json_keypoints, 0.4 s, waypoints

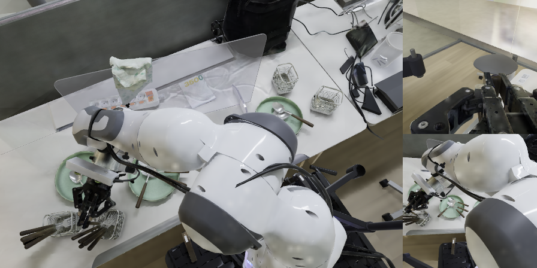R 329 452 272, -64 71 -28, 75 66 -3, 15. Camera 138 173 1039, 34 -17 -92, -45 -89 0
{"arm": {"points": [405.5, 366.0, 306.0, 315.5, 440.0, 272.5, 341.7, 463.2, 271.6]}}

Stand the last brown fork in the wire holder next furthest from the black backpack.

{"arm": {"points": [413.3, 368.9, 275.2, 329.2, 447.6, 240.1, 344.1, 460.9, 240.0]}}
